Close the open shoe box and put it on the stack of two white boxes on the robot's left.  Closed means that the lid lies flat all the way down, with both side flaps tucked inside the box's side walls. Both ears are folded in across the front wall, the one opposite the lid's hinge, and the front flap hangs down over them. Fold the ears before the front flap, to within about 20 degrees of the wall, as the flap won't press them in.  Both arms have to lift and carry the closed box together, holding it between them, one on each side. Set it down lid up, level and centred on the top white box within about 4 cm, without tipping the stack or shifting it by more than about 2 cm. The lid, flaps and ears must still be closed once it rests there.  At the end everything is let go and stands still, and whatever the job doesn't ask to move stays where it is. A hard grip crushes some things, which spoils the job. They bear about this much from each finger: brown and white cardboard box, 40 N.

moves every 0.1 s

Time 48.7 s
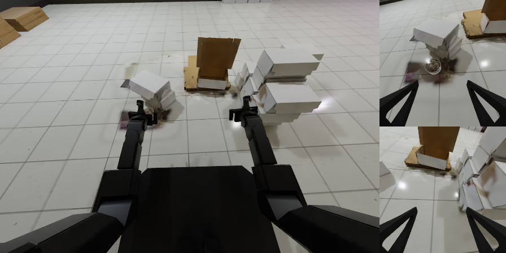C561 R575629352508553584599483502099e583606234 L434632347488556582599514505099e433606231

L514497507501505499500e498498507
L549493522503518496500e492494523
L590486535505533493500e485488544
L607480536506540493500e480480561
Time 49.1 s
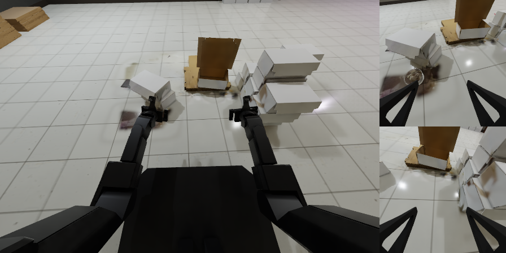C561 R575629352508553584599483502099e583606234 L460628355520550584597504474099e430603239

L599484521505539494500e480475561
L574496504502533497500e482476549
L539506497499521500500e487482531
L508508499498508502500e492491513
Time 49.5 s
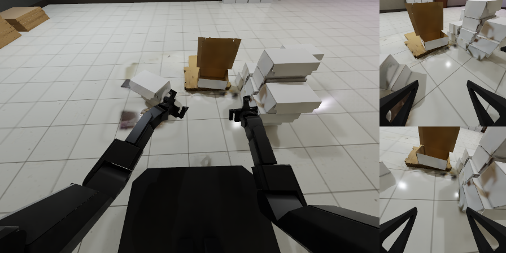C561 R575629352508553584599483502099e583606234 L488624359555544571579499439099e425596256

L496505501
L495502501
L496501501
L496501501
L496501501
L496501501
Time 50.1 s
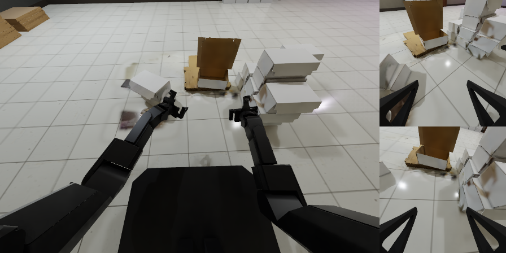C561 R575629352508553584599483502099e583606234 L487625359555545571579499439099e424596257

L497500501
hold
hold
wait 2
R496497505499497502500e504498506
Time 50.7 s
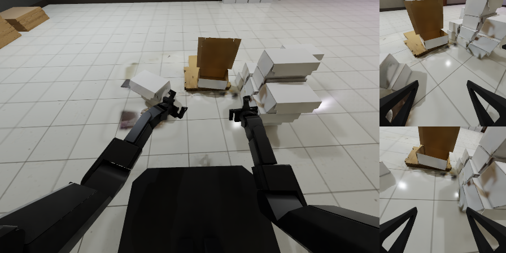C561 R575629352507554584599484502099e584605236 L487625359555545571579499439099e424596257

R486492517496490506500e515492521
R478482530493483509500e527484539
R481468536494479507500e536476549
R487466530495480505500e533475544
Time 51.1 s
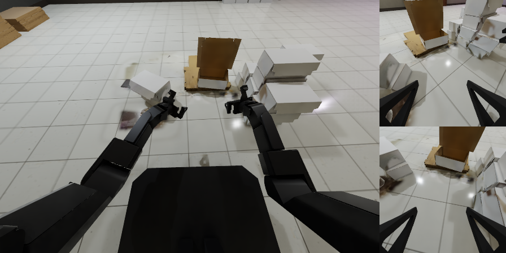C561 R565621361479561577596499527099e591600247 L487625359555545571579499439099e424596257

R494479517496487502500e522481528
R499494506498495500500e510491512
R498503499
R498506498
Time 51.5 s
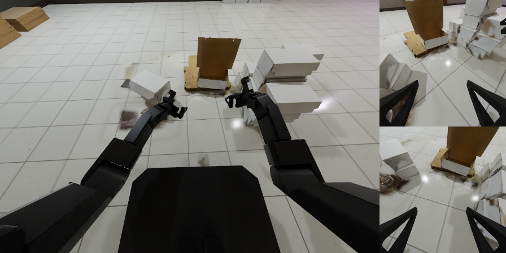C561 R564617365473561574594500534099e596596254 L487625359555545571579499439099e424596257

R499505498
R499504498
R499503498
R500502498
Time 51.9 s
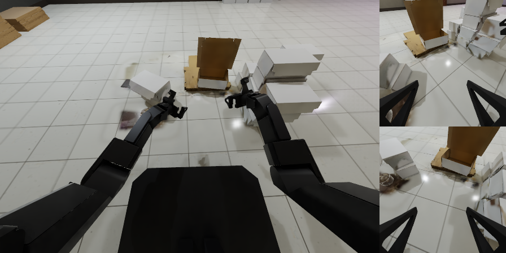C561 R564617364473562574594500535099e596596254 L487625359555545571579499439099e424596257

R500502499
hold
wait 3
B505500500
B510500499
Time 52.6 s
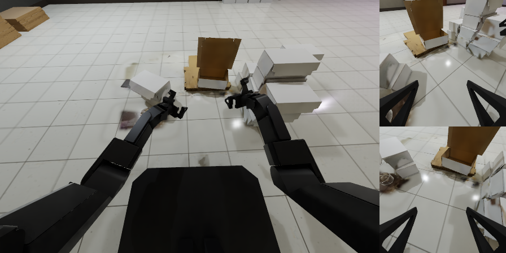C561 R564618364473562573594500535099e596596254 L487625359555545570579499439099e424596257

B515500498
B519500498
B520500497
B520500497
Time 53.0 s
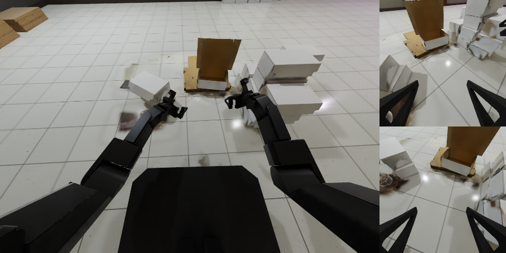C560 R566616367473562573594500534099e598594256 L489623362555545570579499438099e426594260

B520501497
B520501497
B520501497
B520501497
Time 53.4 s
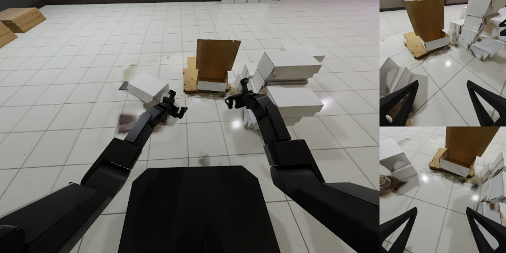C561 R562619365473562573594500535099e594597254 L485625359555545571579499439099e422596257

B520501497
B520501497
B520501497
B520501497
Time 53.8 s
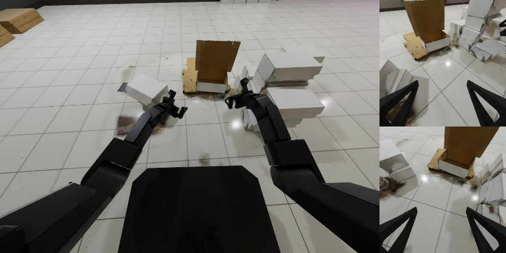C561 R563620364473562573594500535099e596598253 L486626358554545571579499439099e423597256

B520501497
B520501497
B521501497
B521501497
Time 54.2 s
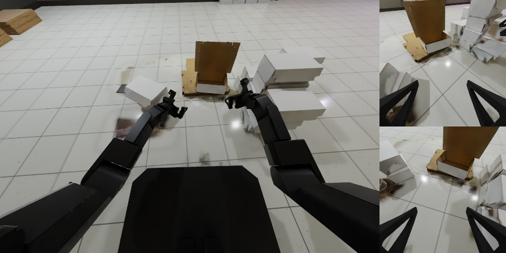C561 R563619364473562573594500535099e595597253 L486625359555545570579499439099e423596257

B521501497
B520501497
B520501497
B520501497
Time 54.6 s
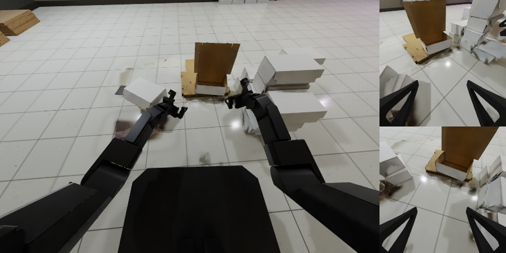C561 R564619365475562574595500532099e593597254 L486625362557545569577499437099e421596262

B520501497
B520501497
B520501497
B520501497
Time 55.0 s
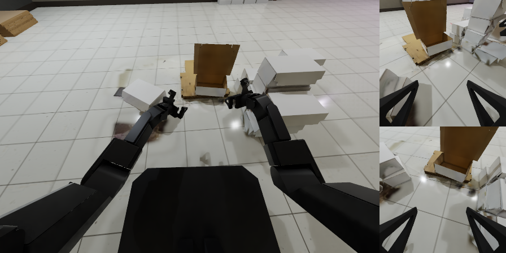C560 R565617366472562573593500536099e598595256 L488624359554545571580499440099e426595257

B520501497
B520501497
B520501497
B520501497
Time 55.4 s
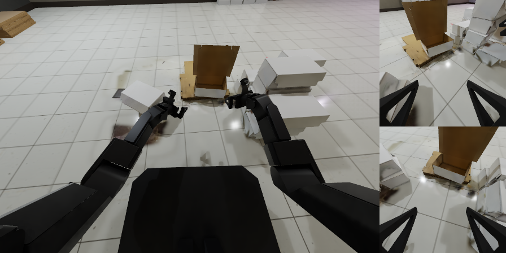C560 R564618365473562573594500535099e596596254 L487624360555545570579499439099e424595258

B520501497
B520501497
B520501497
B520501497
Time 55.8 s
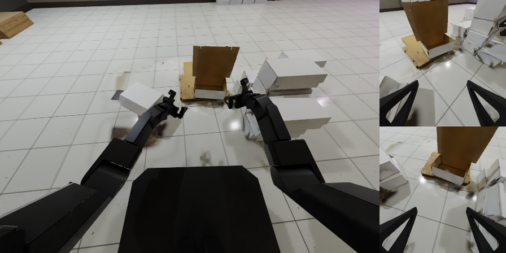C561 R564616361473562573594500534099e595594251 L487623357555545570579499438099e423594255

B520501497
B521501497
B521500497
B521500497
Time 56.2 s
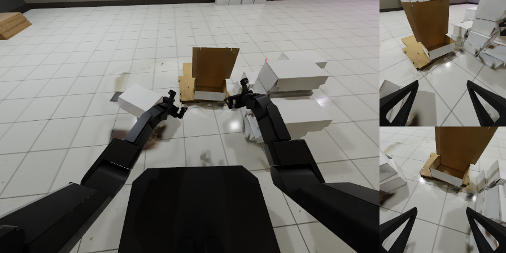C560 R565619368473562573594500535099e597597257 L488626362555545571579499439099e425597260

B520500497
B520500497
B520500497
B520500497
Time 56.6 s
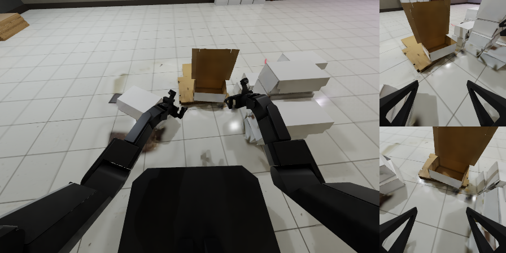C561 R563619369473562573594500535099e595597258 L485626363555545571579499439099e423597261

B520500497
B520500497
B520499497
B520499497
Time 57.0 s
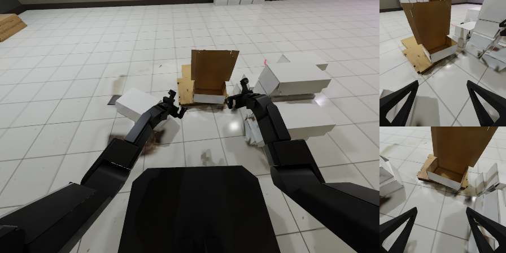C562 R561619364473562573594500535099e593597253 L483626358555545571579499439099e420597256

B520499497
B520499497
B521499497
B521500497
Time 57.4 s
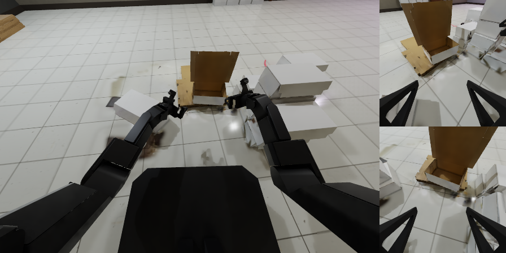C561 R565616366473562573594500535099e598595256 L488623361555545571579499439099e426594259

B521500498
B520500497
B520499497
B520499497
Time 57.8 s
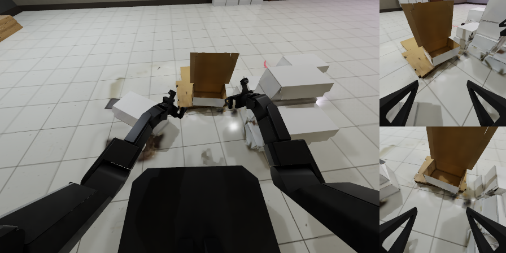C561 R564617362473562573594500534099e595595251 L486624357555545570579499439099e423595255

B520499497
B520499497
B520499497
B520499497
